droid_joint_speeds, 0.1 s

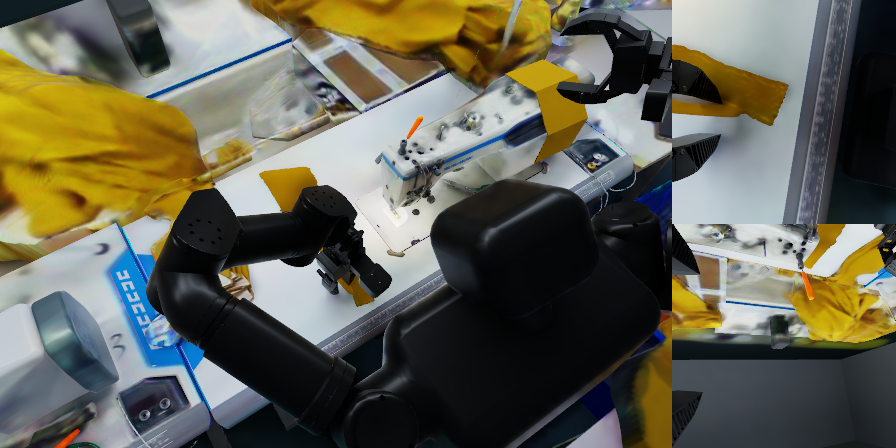R joints 122 -29 -124 -127 -33 -45 13, 313 -346 460, 81 49 -32, 33 6 94, 94. L joints 66 154 48 -120 3 5 -53, 330 60 13, 0 -1 -100, -15 99 -1, 28. Camera -87 334 1053, 45 -28 -85, -53 -85 0

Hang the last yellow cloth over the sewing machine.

[0.00, 0.00, 0.00, 0.00, 0.00, 0.00, 0.00, 0.00, 0.00, 0.00, 0.00, 0.00, 0.00, 0.00, 0.00, 0.72]
